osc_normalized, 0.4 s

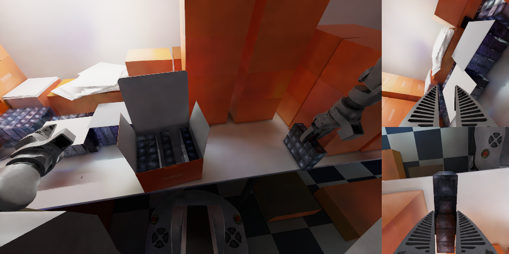R 363 -528 132, 21 1 -98, -5 100 0, 48. L 270 503 284, 85 41 -34, -14 -44 -88, 36. Base. Head 0 44. Camera -116 25 682, 71 0 -70, 0 -100 -1

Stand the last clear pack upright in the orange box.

[-0.002, 0.046, 0.200, -0.002, 0.009, 0.001, 0.37, 0.000, 0.000, 0.000, 0.000, 0.000, 0.000, 0.39, 0.000, 0.000, 0.000, 0.000, 0.000]
